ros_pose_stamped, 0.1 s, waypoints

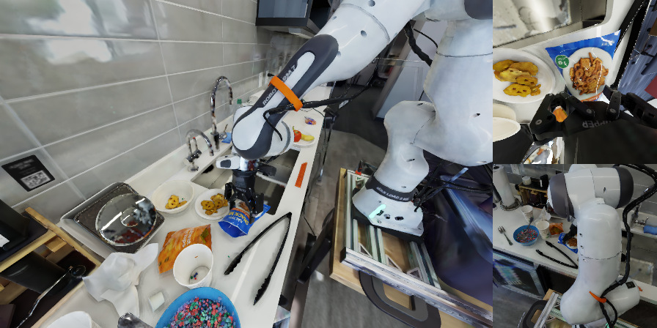R 414 322 59, -18 39 -91, -95 18 26, 83. Camera 272 607 524, 34 -72 -61, -88 -47 5
pose: {position: {x: 0.4143, y: 0.3223, z: 0.0594}, orientation: {x: -0.606, y: 0.765, z: 0.212, w: 0.051}}
gripper: {position: 0.0830}

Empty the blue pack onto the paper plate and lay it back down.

pose: {position: {x: 0.4173, y: 0.3190, z: 0.0303}, orientation: {x: -0.614, y: 0.756, z: 0.213, w: 0.077}}
gripper: {position: 0.0826}
